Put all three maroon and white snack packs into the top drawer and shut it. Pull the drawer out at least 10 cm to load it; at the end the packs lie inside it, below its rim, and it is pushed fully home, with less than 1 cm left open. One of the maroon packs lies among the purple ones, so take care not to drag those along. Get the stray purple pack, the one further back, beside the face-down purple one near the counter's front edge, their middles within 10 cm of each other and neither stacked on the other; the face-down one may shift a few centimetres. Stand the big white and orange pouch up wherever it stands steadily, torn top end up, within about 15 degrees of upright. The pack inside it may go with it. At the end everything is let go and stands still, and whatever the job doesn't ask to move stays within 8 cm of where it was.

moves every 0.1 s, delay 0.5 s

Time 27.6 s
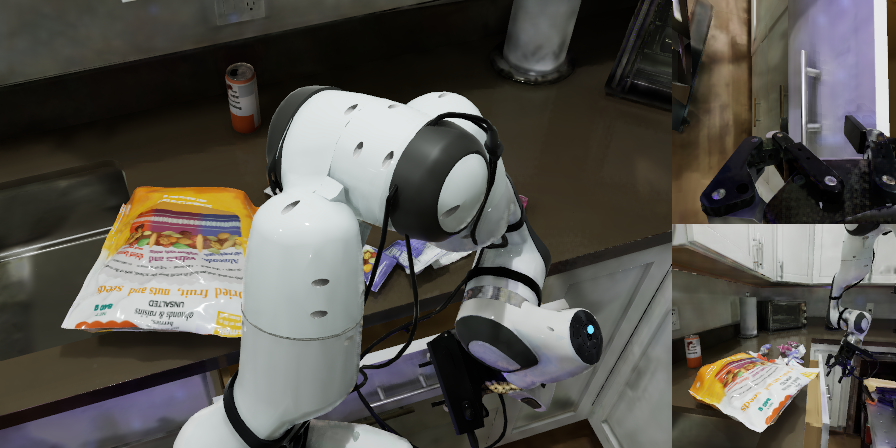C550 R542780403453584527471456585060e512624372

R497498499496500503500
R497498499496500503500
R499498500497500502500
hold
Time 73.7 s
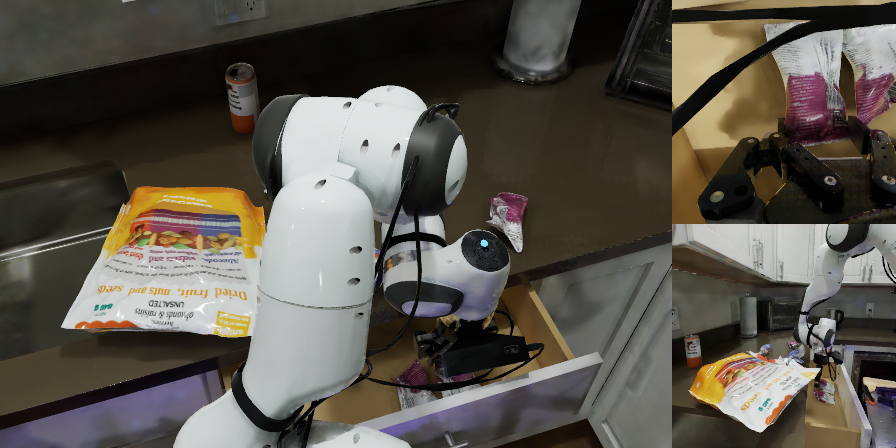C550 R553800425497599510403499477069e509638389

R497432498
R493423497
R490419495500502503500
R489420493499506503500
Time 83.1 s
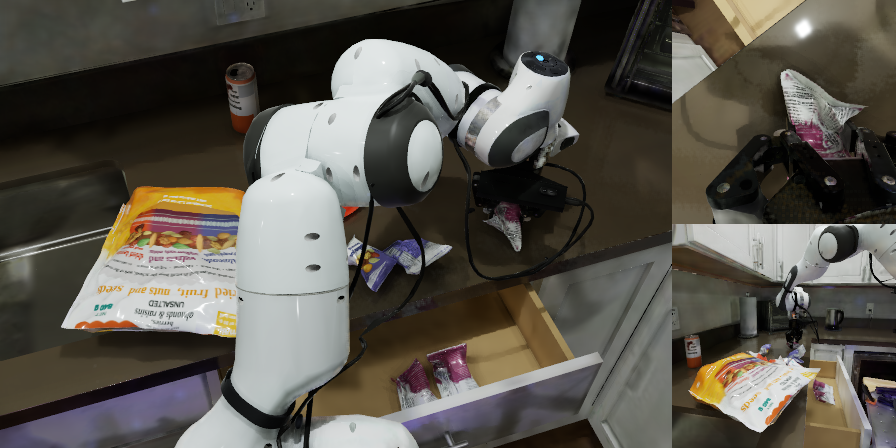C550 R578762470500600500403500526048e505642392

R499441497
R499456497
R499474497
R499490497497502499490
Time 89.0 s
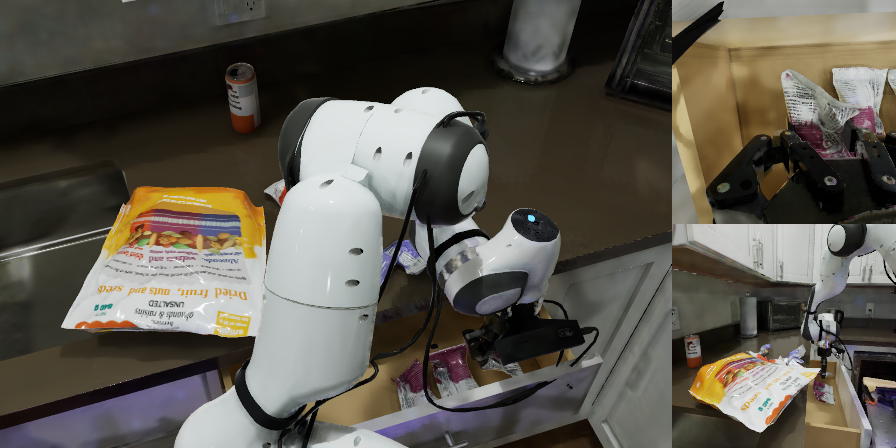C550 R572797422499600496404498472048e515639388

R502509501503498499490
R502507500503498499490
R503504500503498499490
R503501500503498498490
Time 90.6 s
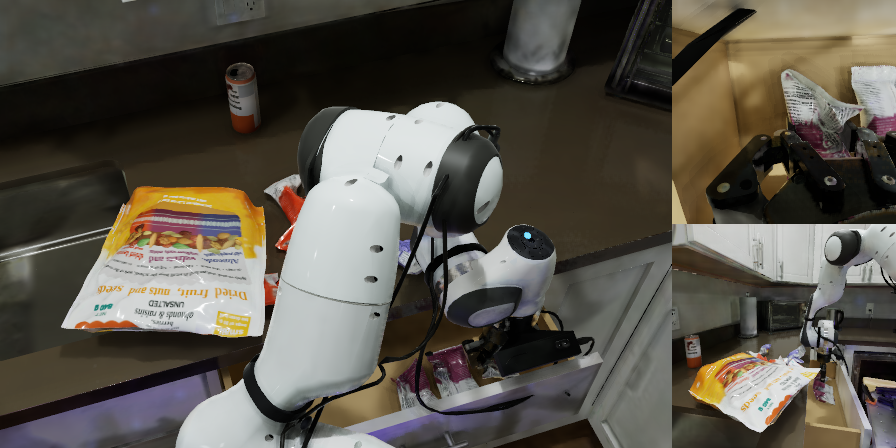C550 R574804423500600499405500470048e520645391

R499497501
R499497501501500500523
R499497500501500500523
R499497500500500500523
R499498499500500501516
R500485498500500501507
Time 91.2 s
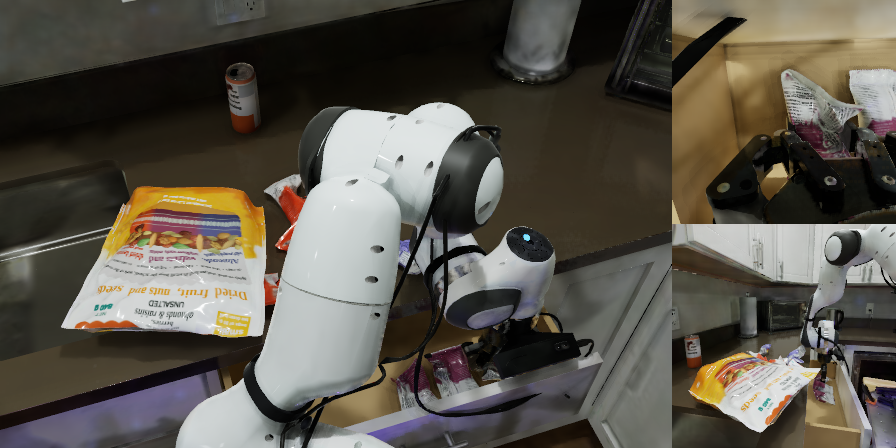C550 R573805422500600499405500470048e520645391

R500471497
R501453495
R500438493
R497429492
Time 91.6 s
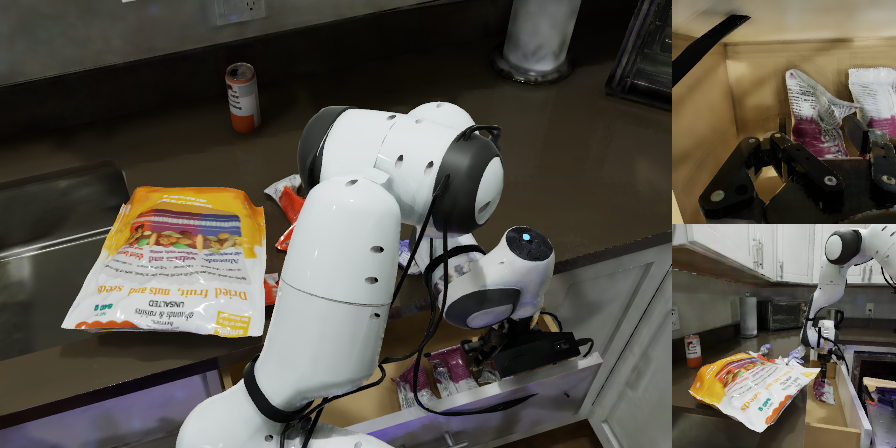C550 R573804423501600499405500470067e520644390

R493426492
R493428486
R494431480
R498449468
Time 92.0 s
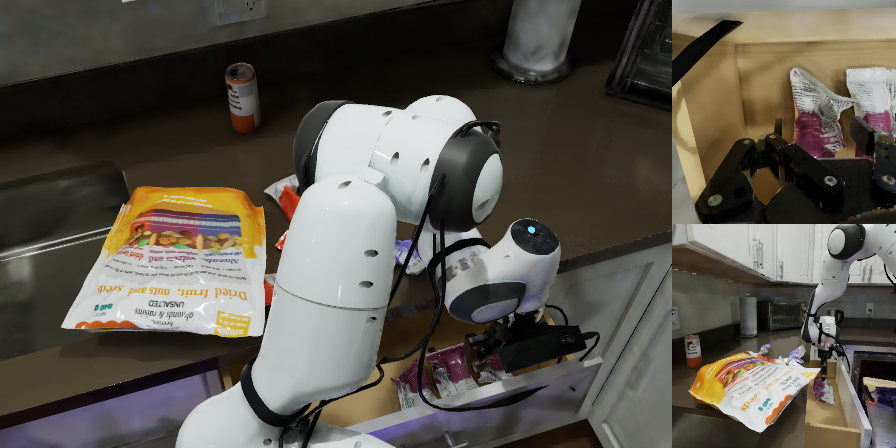C550 R575797423501600500405501470071e518639387

R502465458498502501500
R504480456498502501500
R506490454498502501500
R508495455
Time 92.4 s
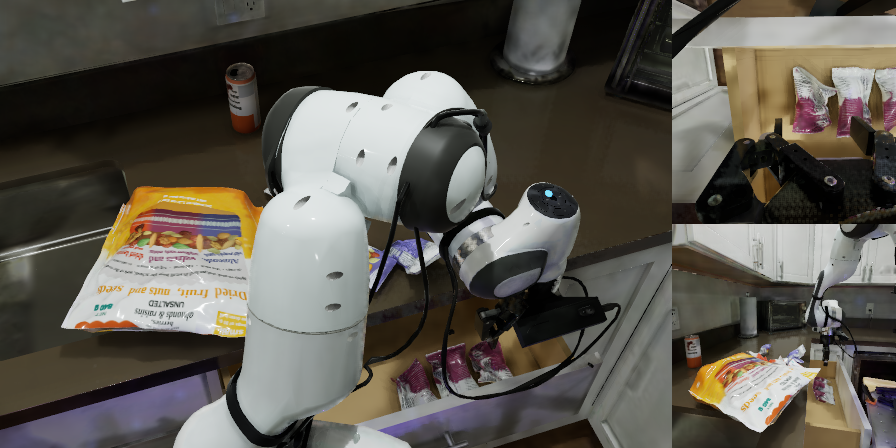C550 R576776421501600501405501468071e511626375

R511496458
R515496456
R517495456
R517495458
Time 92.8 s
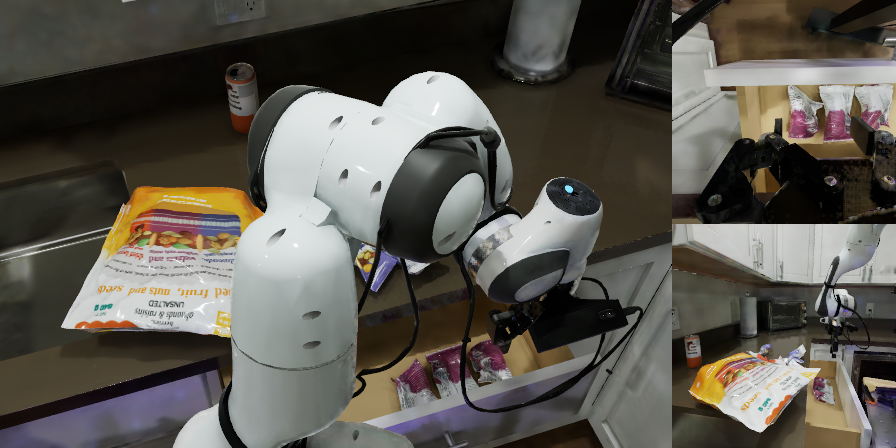C550 R578765410500600501405501470071e509618363

R513495471
R510495485
R506510497505499500500
R505525504510499501500
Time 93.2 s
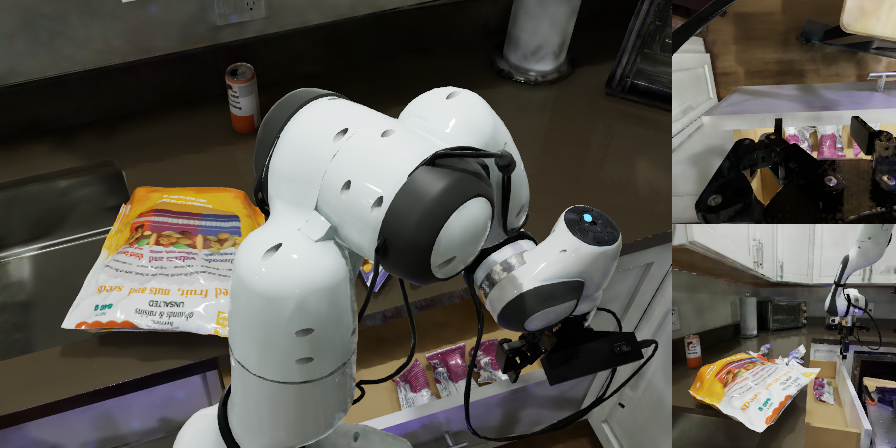C550 R580766397499600500404499471071e511616358

R506526503509499501500
R509536501509499502500
R509543504510499503500
R509537512510499503500
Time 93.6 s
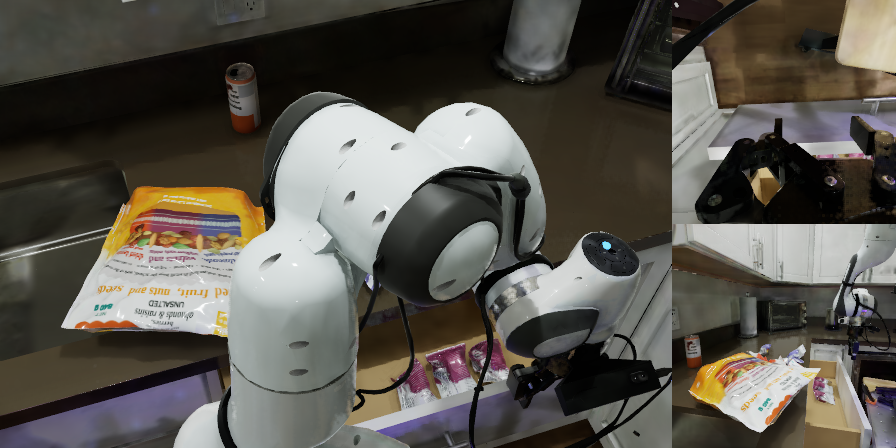C550 R582765388498600501404499471071e512615354

R511530517508500502500
R510521522506500502500
R507514527505499502500
R503509533506499502500
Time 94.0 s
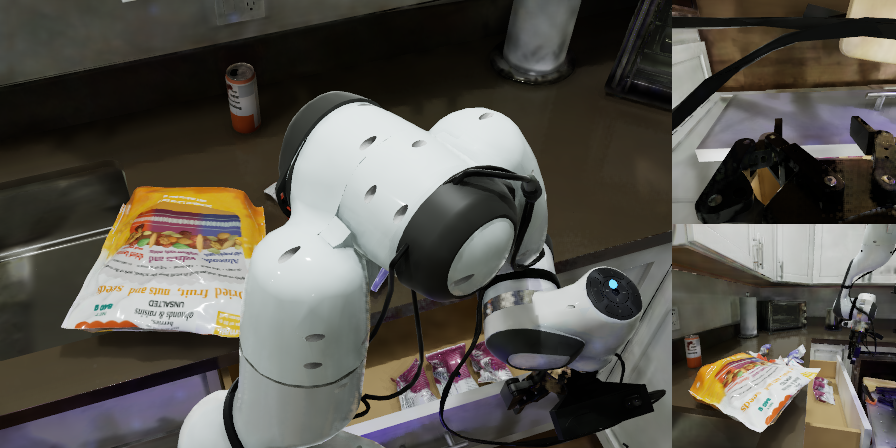C550 R580772389495599514404499470071e516617356

R500507537508500503500
R496507544510500504500
R493507551511500505500
R493507554511500506500
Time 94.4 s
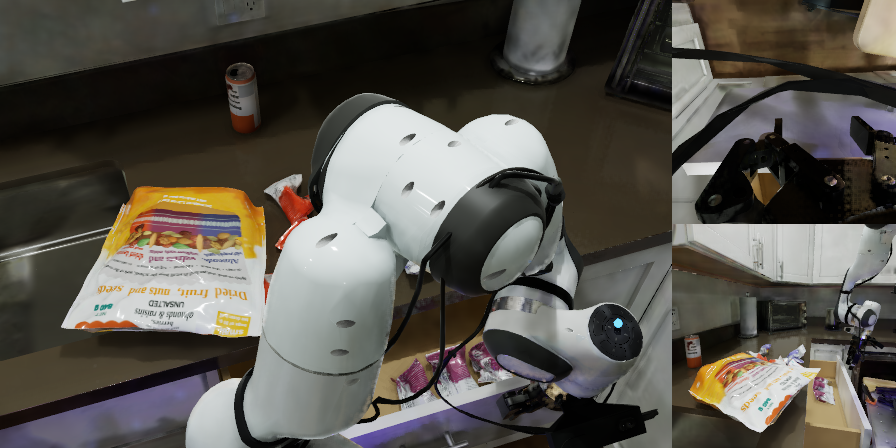C550 R579779391493597522404500470071e522621360

R491507560512500506500
R490506564512500506500
R492506558511500506500
R491506560512500506500
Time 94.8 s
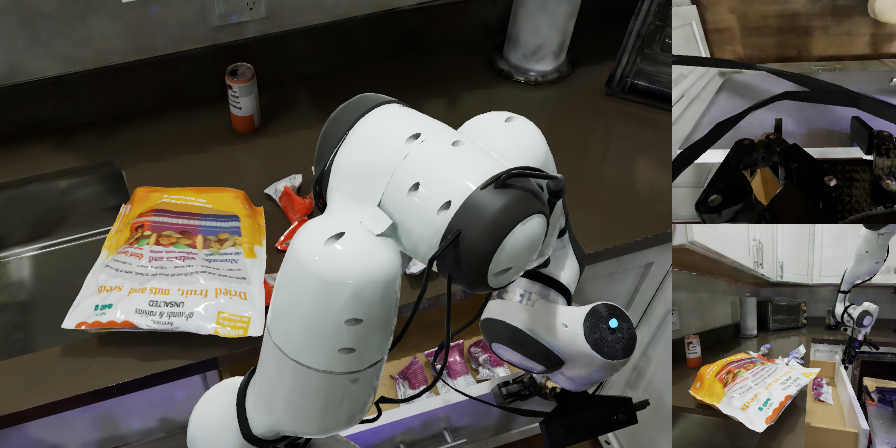C550 R578779398493596528405502470071e523622361

R491506560513500506500
R494505554512500505500
R494505552508500504500
R496505549505500503500
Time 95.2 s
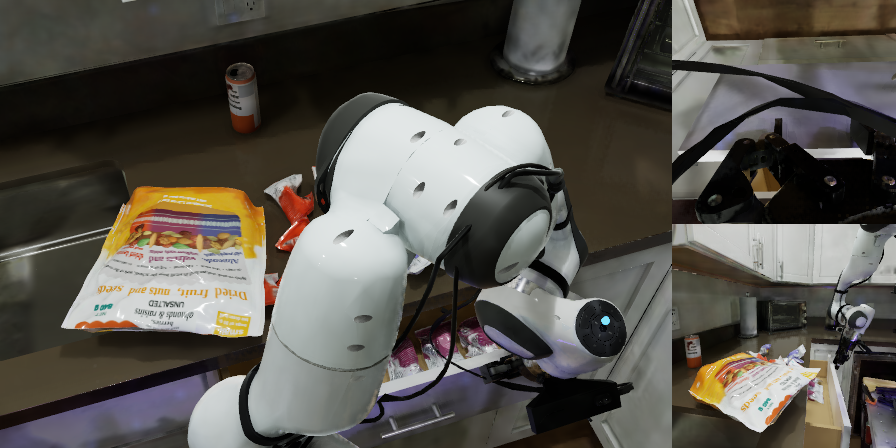C550 R574779410489592538405501470071e524623363

R496506545504500503500
R498507537502501502500
R498507534
R498508531
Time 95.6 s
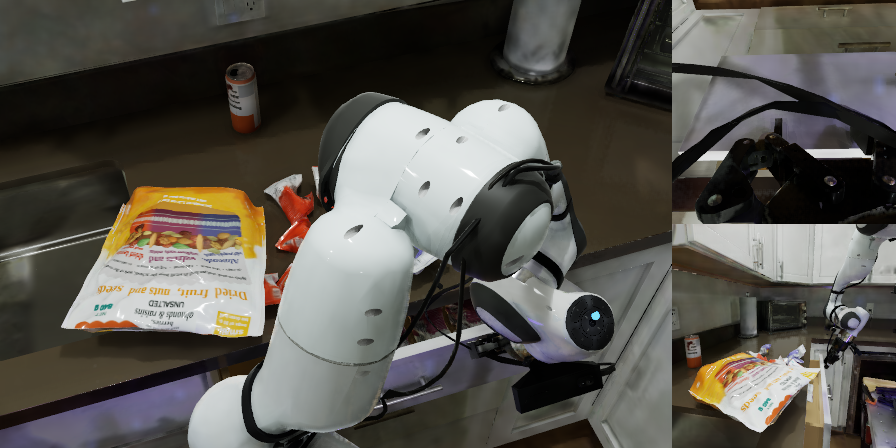C550 R570779422486588546405501470071e525625366

R499508529
R499508528
R499508527
R500508527
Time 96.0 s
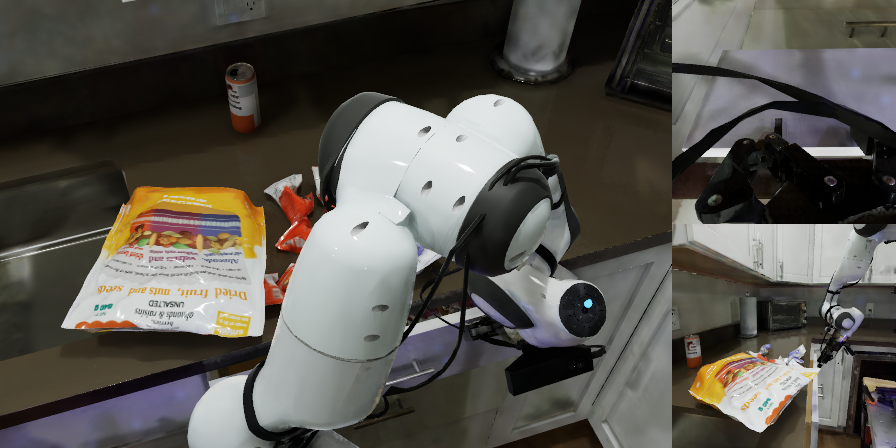C550 R568779430485586549405501469071e525626368

R500508527
R500508527
R501508524
R501508521
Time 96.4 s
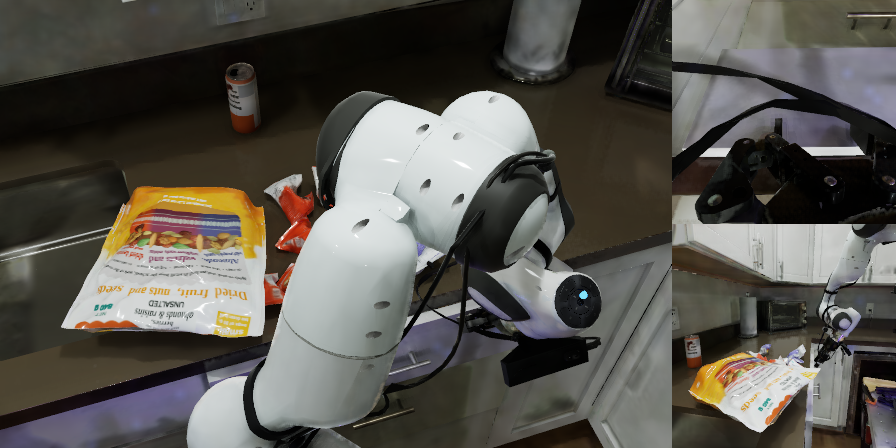C550 R567779434485585550405501469071e525627369

R502508519
R503509517
R503509517
R503509516
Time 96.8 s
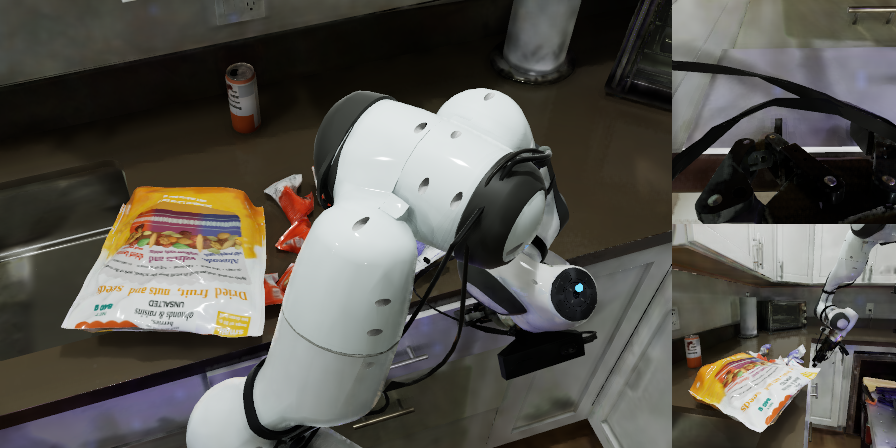C550 R566778437484585550405501469071e524627370

R502508515
R501507512
R501505508
R501504505
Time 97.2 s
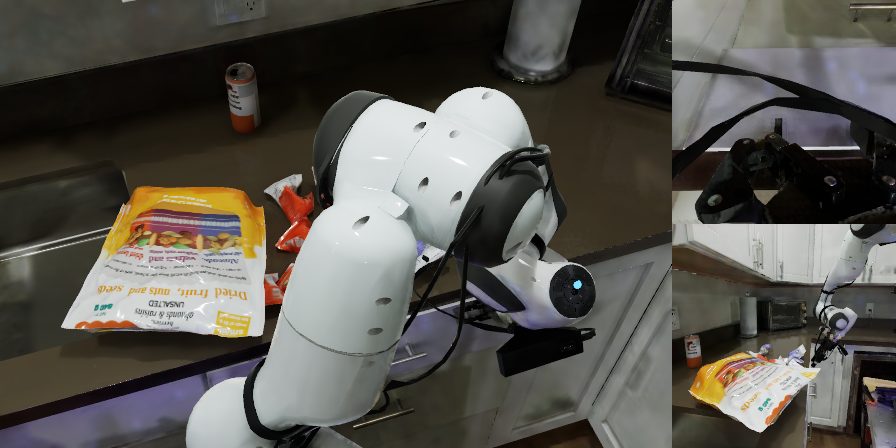C550 R566778438485585550405501469071e524628371

R501503503
R501502502
R501501502
hold
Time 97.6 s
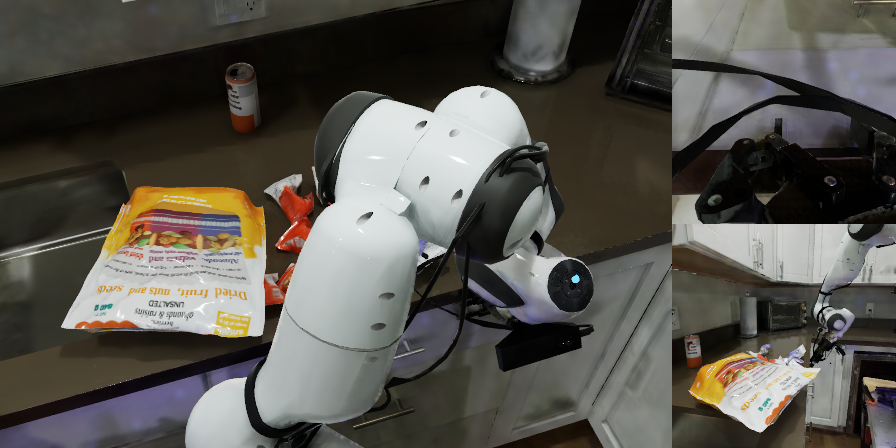C550 R566780441485585550405501469071e524629373

hold
hold
R499499502
R499499502
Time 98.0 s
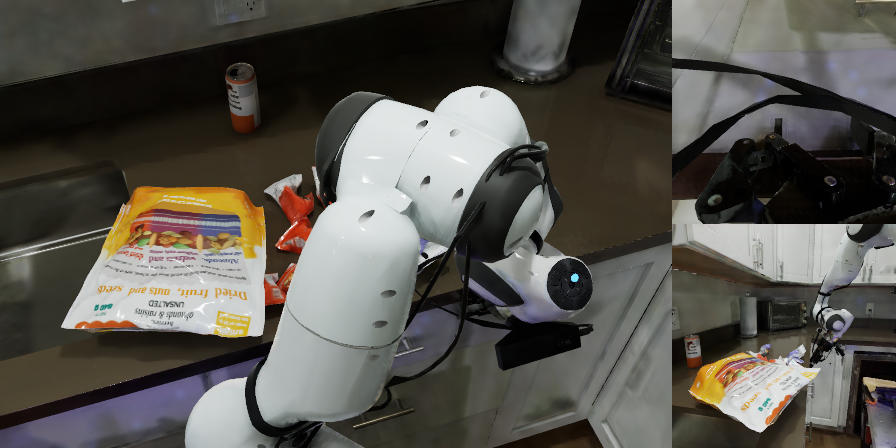C550 R567781441485586549405500470071e525630374

R499499502
R499499502
R499499502
R503488489
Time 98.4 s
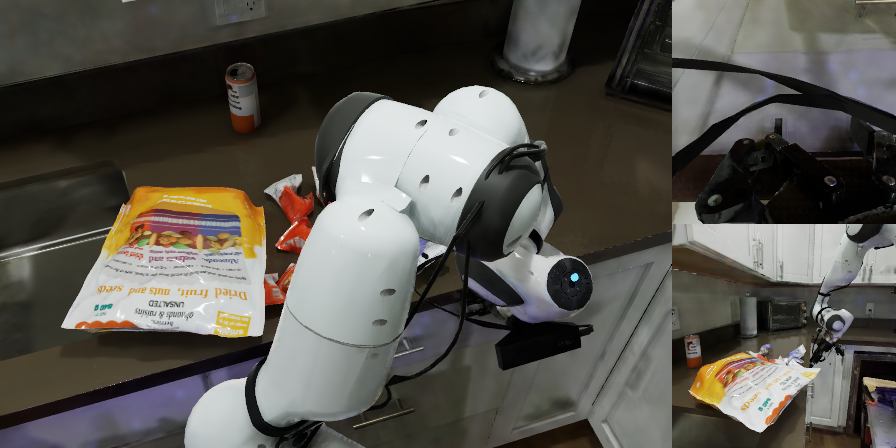C550 R567781441485586549404500470071e524630374

R507477477
R509464470500503502500
R509452463499506502500
R501445466496512504500
R494441471494517505500
R488441477493520506500
R487442479492522505500
R486448482491523505500
R487453483491524505500
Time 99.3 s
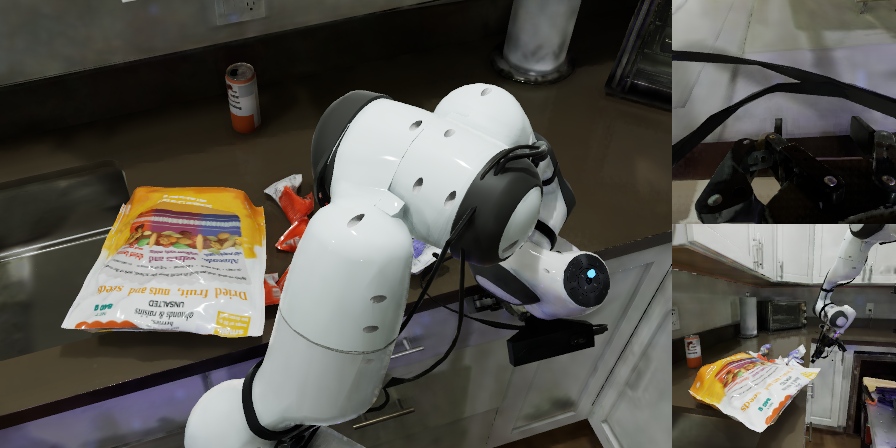C550 R572774439486585550403498475071e523626370

R486461488491525505500
R485467491491525505500
R483475497491524505500
R482481502491524504500
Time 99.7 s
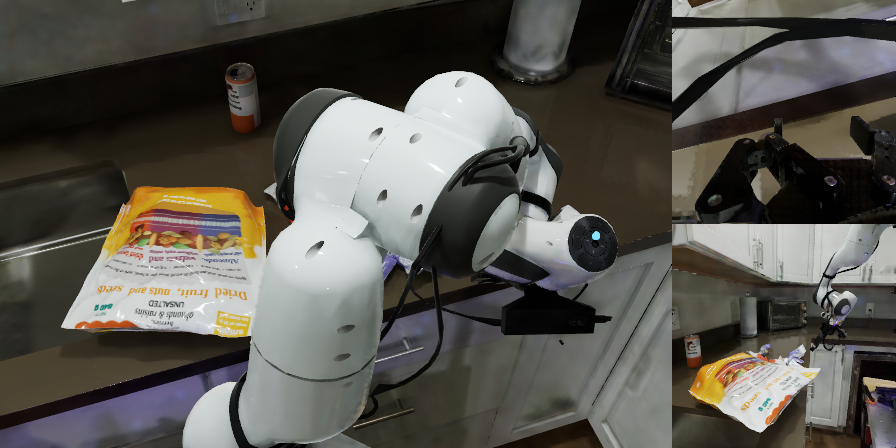C550 R571757440489587548401490496071e515618360

R480489509492524504500
R479494515492525504500
R478498520492524504500
R480500525492524504500
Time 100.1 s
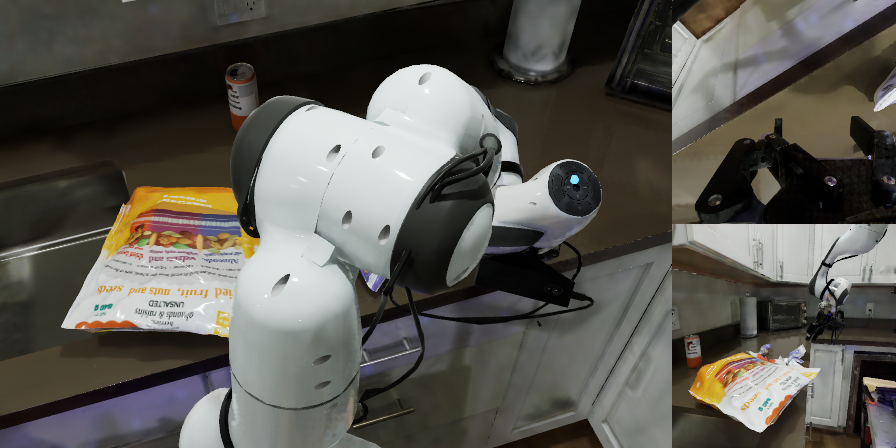C550 R567745443494590543404483522071e508614353

R489503517495517502500
R491506518494517502500
R492508520493519503500
R496507514494514502500
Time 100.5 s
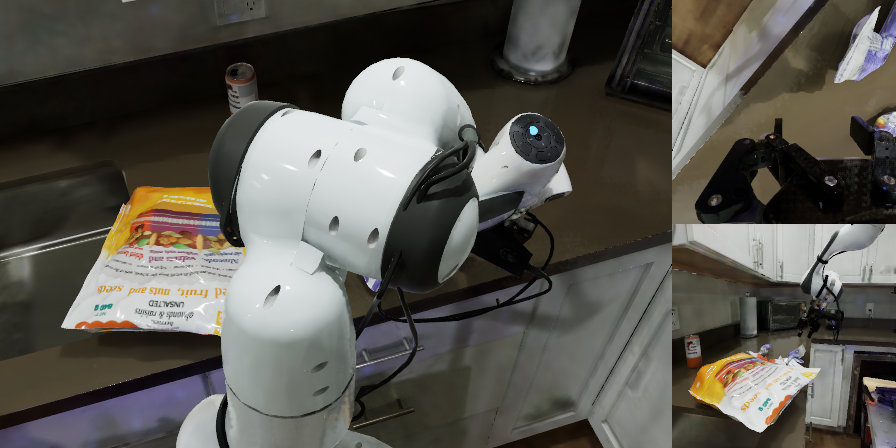C550 R559740450497593536414479547071e505613352

R492507519493515503500
R489507521492517504500
R494506515493514503500
R491506519493515504500
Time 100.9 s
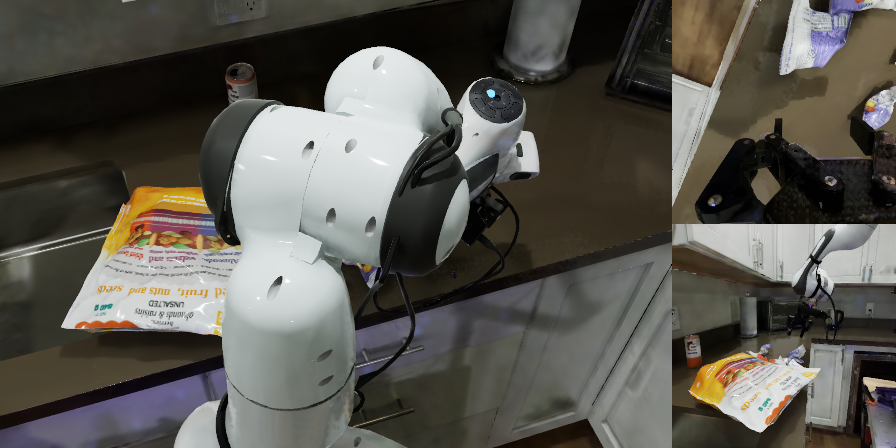C550 R552739459500595532427478565071e503614355

R490507522492517504500
R495506515493513503500
R493506520493515503500
R492507523492517504500
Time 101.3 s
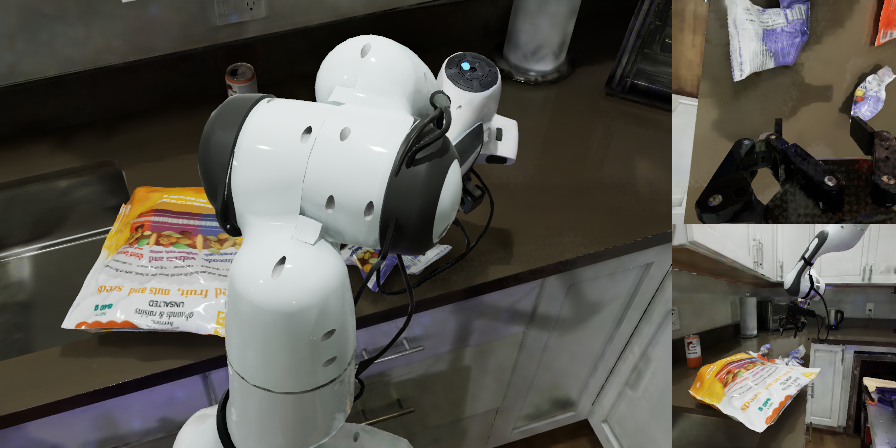C550 R547739468501596528441478578071e502616361

R497507516493514503500
R496507518492514502500
R497507517492513502500
R497506517492513502500
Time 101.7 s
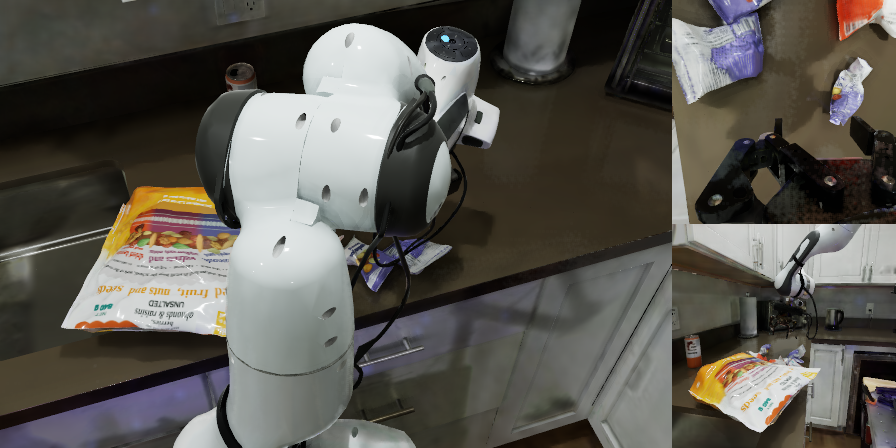C550 R541739476499597524456479587071e501619367

R502506511494509501500
R504506508495508501500
R505506505495507501500
R505506504495507501500
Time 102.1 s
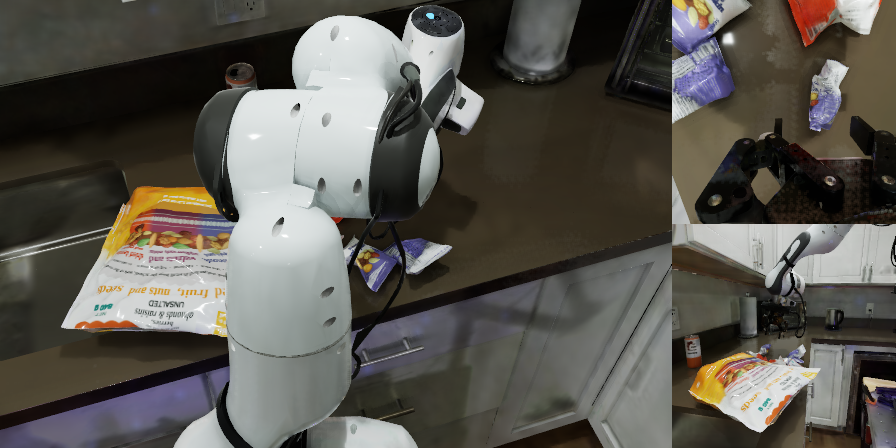C550 R535739484498598519472481594071e499622373

R504505503495506501500
R504505502496505501500
R505505501496505501500
R505505500496505501500
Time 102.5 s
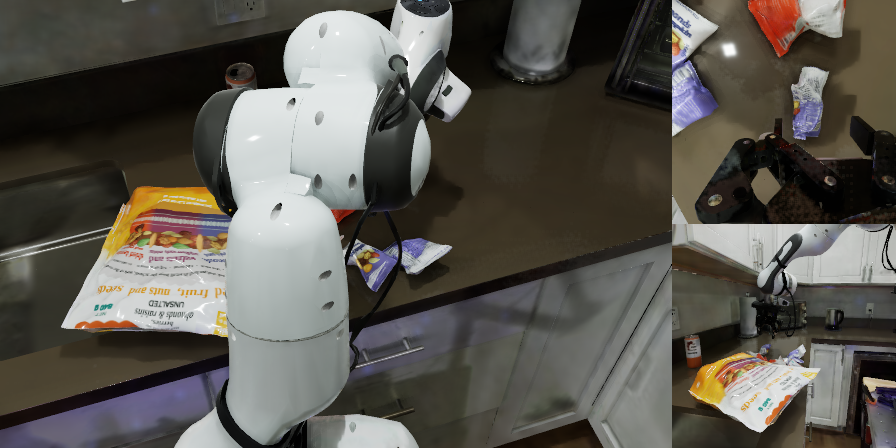C550 R531739490497599516483484597071e498626378

R505505500496505501500
R506505499496504501500
R507505496497502501500
R509505494
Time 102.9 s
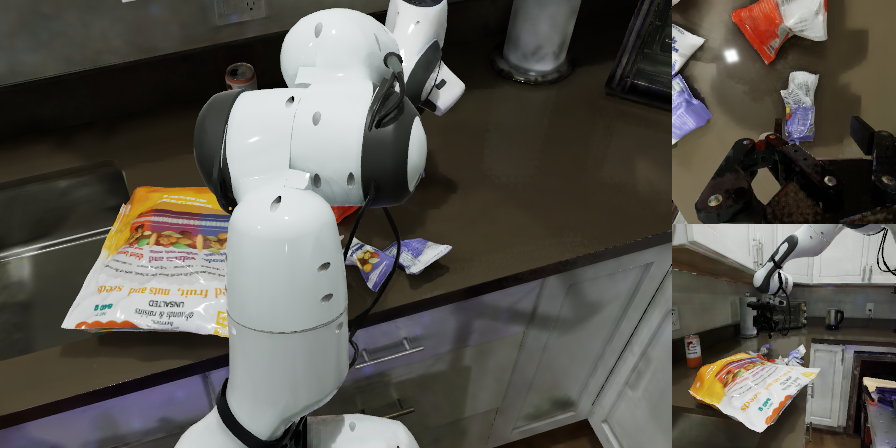C550 R530739493496599514489486598071e497628381

R510505492
R509504492
R509504491
R508503493
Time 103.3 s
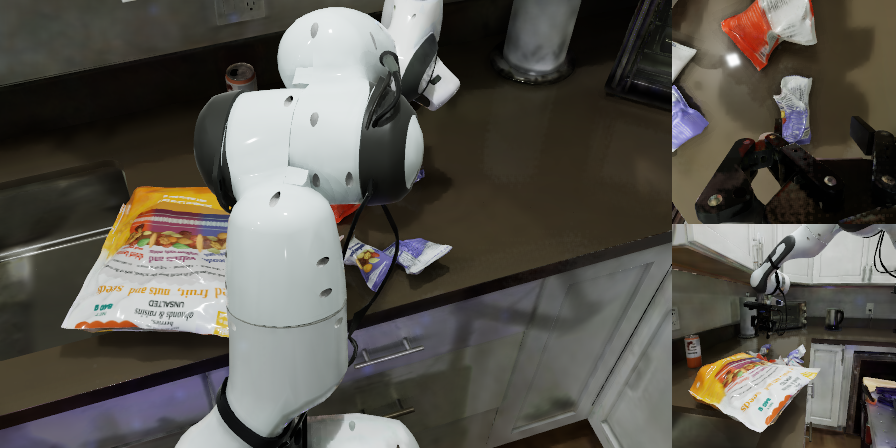C550 R528739496496599512494487599071e497630382

R505502495
R503501497
R501501498
hold
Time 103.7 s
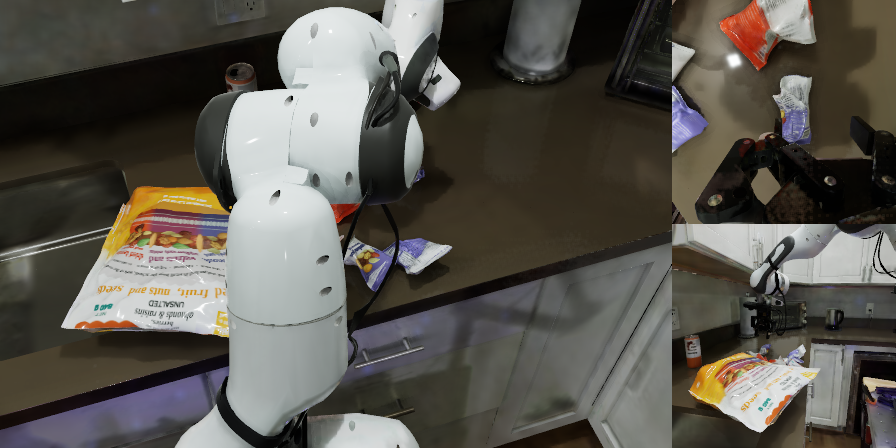C550 R529740496496599512495488599071e497630383

hold
hold
hold
hold
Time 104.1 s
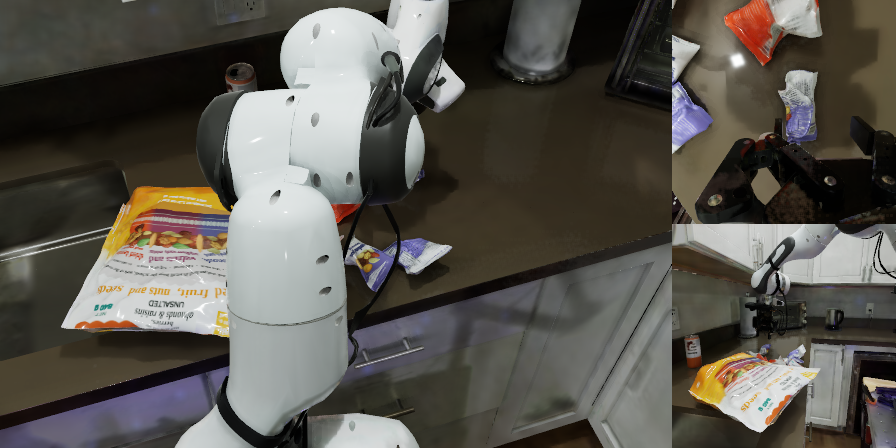C550 R531741494496599510496490599071e497630383

hold
R499515499495500498500
R500529498490500496500
R501529500490500496500
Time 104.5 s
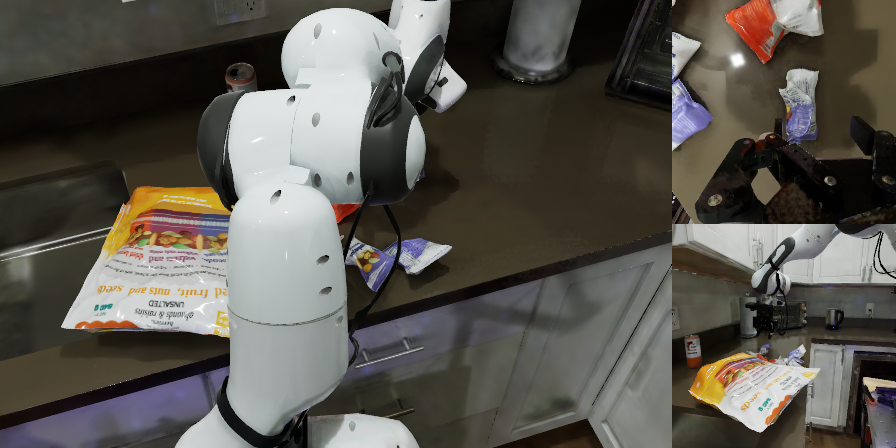C550 R531741494496599510495490599071e498630383

R503532505492501495500
R504530507495502495500
R504527507497502496500
R503517506498502496500
R503513507500502496500
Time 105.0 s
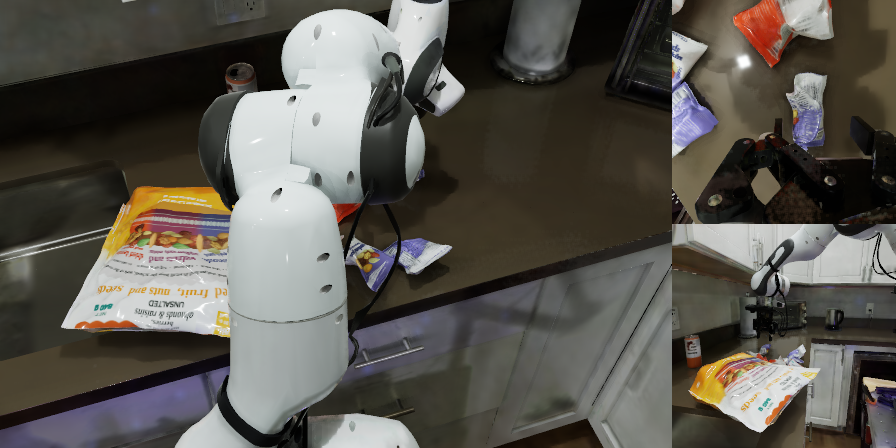C550 R530744492495600505494494600071e498632385

R503510508501502496500
R502510508501502496500
R502510508501502497500
R502511509502502497500
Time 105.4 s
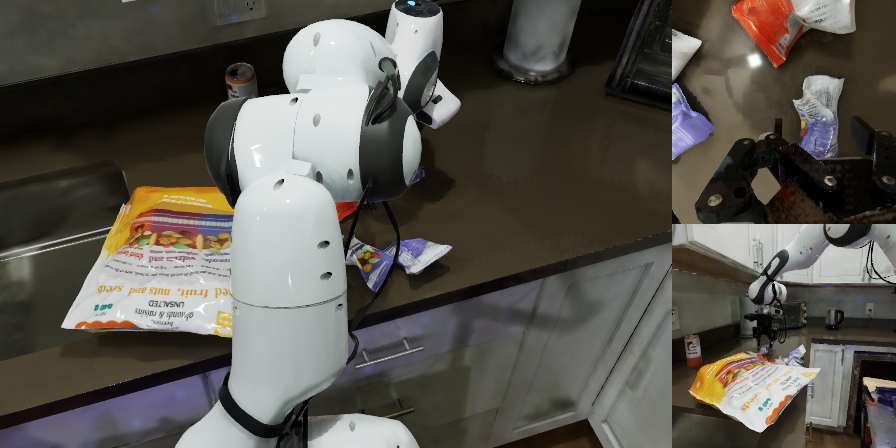C550 R530754492496600499493500600071e498637390

R503510509502502497500
R503510509502502497500
R502509509502502497500
R502506509502502497500
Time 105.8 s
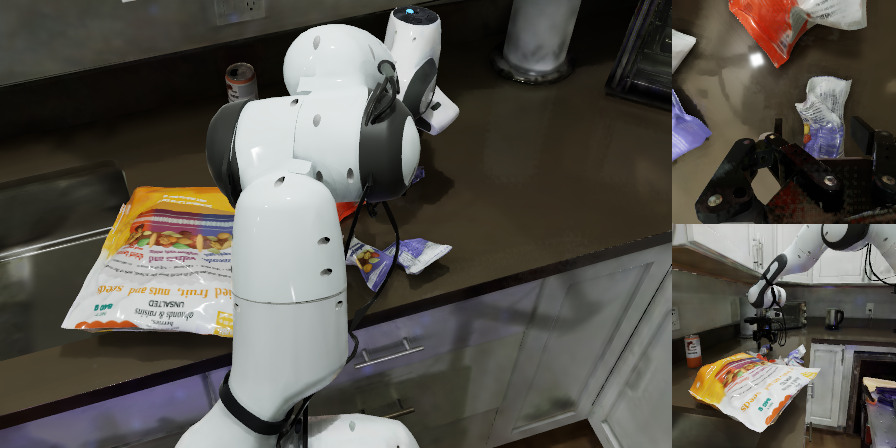C550 R530758491496600498492501600071e498639391

R502503509502502498500
R502500509502502498500
R502499509502502498500
R502499509502502498500
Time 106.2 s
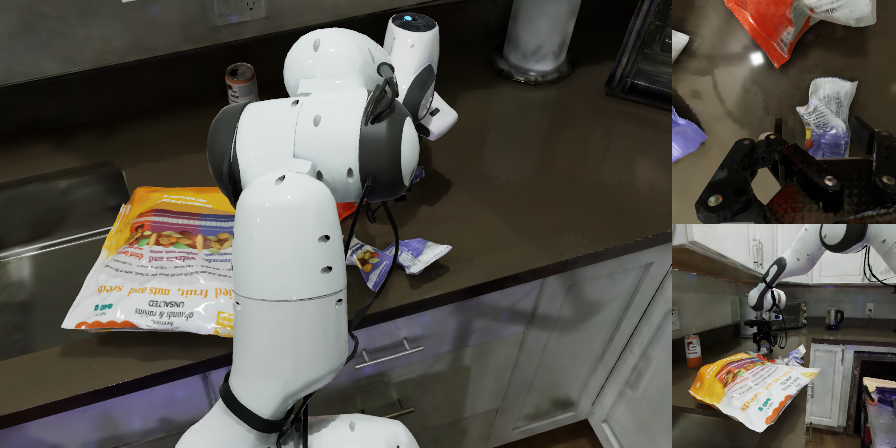C550 R530761491497600498492502600071e497640392

R502500508502503498500
R501500507502503498500
R501501505
R500501503
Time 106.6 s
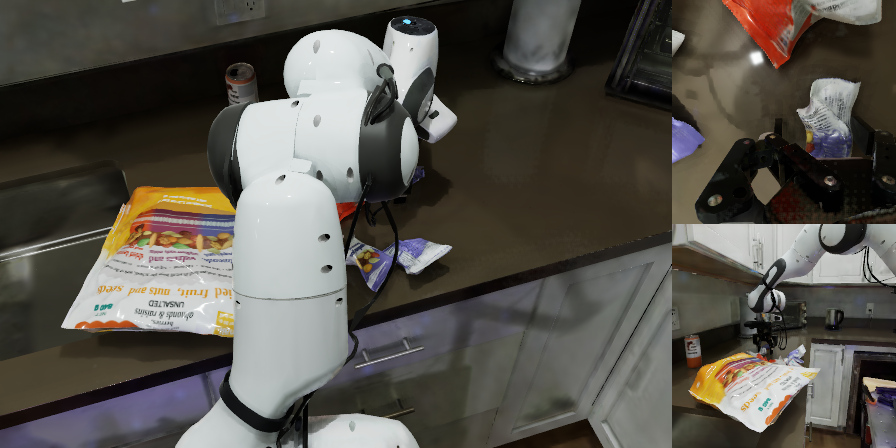C550 R530762491497600498492502600071e497641393

hold
hold
hold
R501499499
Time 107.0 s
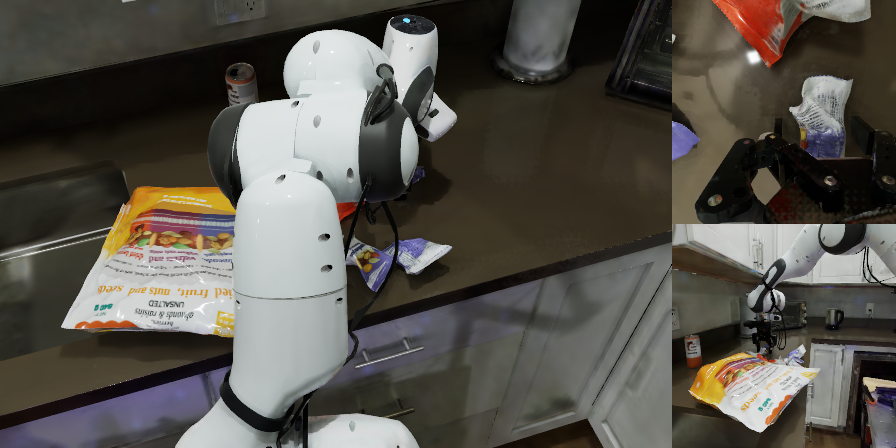C550 R531762493498600500494500600071e497641393

R502499498
R502499498
R502499498
R502499498
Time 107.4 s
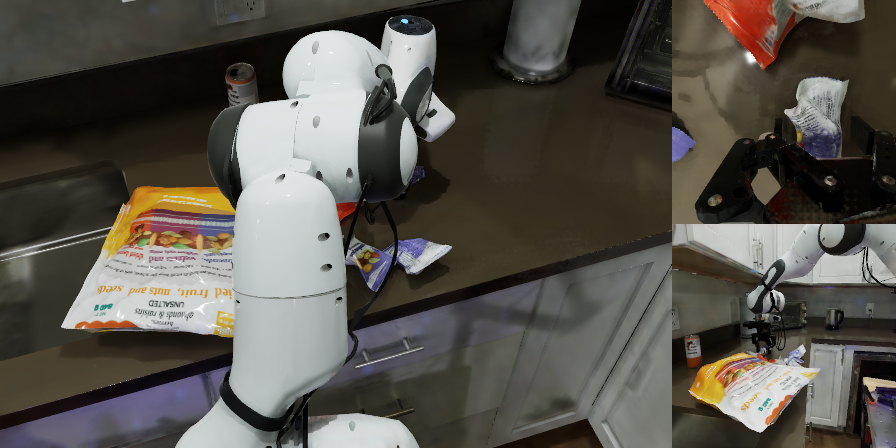C550 R530762494498600500495500600071e497642393

R501499499
R501499499
hold
hold
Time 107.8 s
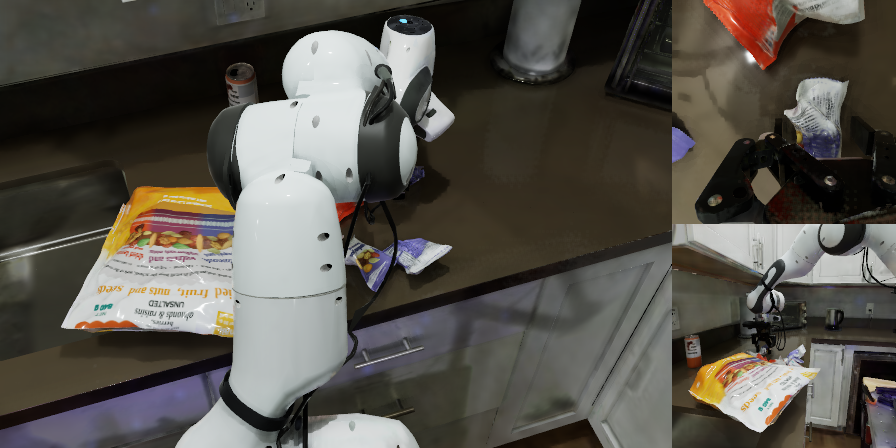C550 R530762494499600500495500600071e497642393

hold
hold
R499500499499499500460
R500500499499500500460
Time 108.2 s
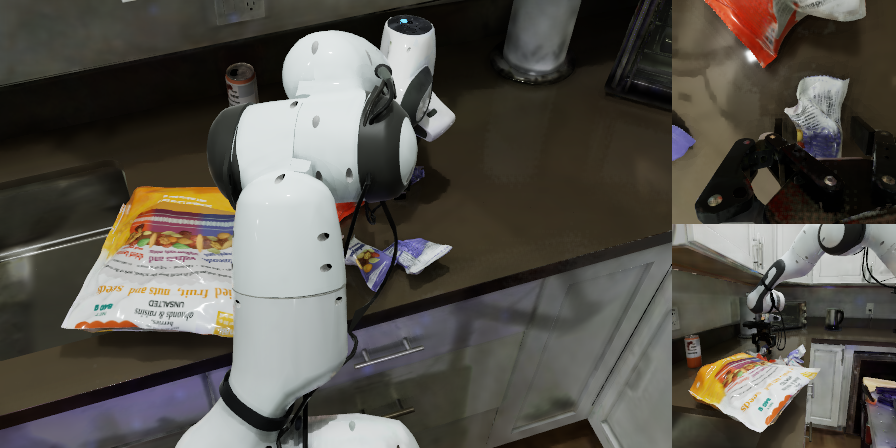C550 R531762494499600500495500600071e497642393

R500499499499500500460
R500499499499500500460
R500499499499500500460
R500501498499500500460
R499501498499500501460
R499500499500500501460
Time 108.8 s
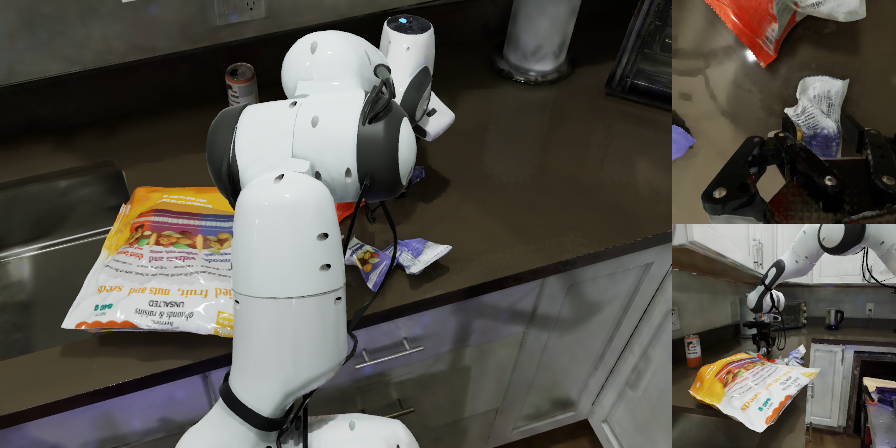C550 R531762494500600500495500600053e497642393

R500490499
R500479499
R499466500502500501490
R498454500505500502490
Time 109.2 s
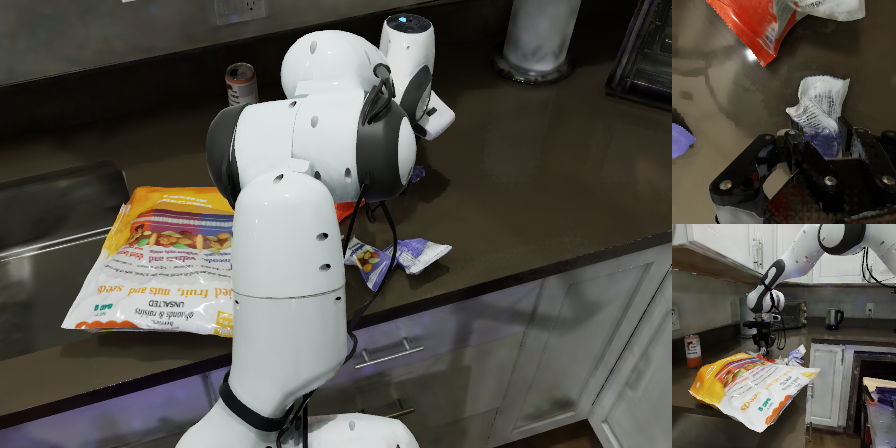C550 R531762494500600500494500600042e497642393

R497443499508500503490
R496437496510499504490
R495453491508499504490
R494471488505499504490
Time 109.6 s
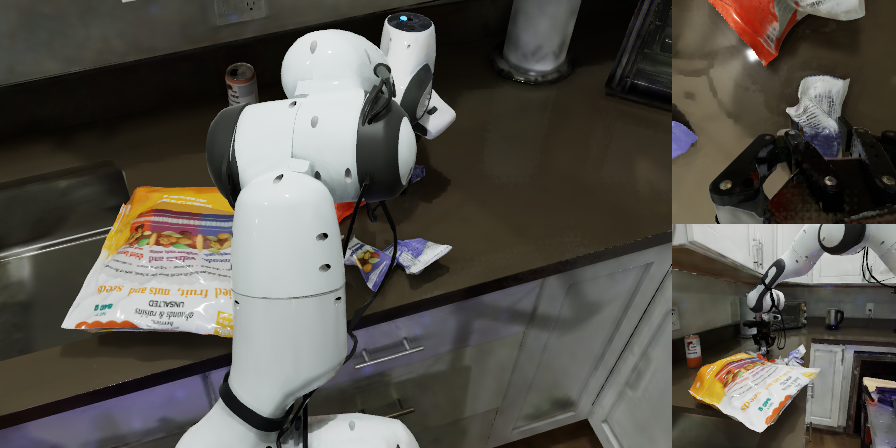C550 R531760494500600500495500600042e497641393

R494489488503498503490
R495499491502498503490
R495501494502498502490
R495500496502498502490
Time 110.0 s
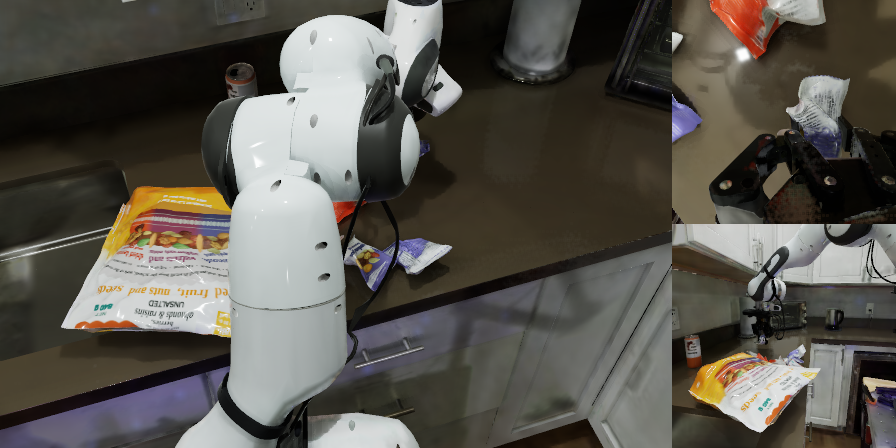C550 R532746497499600507496493600042e497635388

R496497498502498502490
R497496499
R498496500
R499498500
